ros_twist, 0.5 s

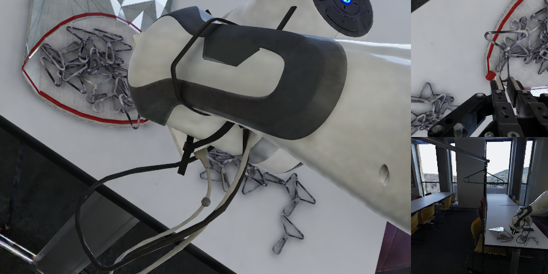R 664 -172 85, 27 -6 -96, 91 35 24, 12. Camera 302 210 696, 38 -52 -76, -22 -85 47

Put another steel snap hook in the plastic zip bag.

twist: {linear: {x: 0.085, y: 0.062, z: -0.043}, angular: {x: 0.04, y: -0.09, z: -0.17}}
gripper: {position: 0.000}
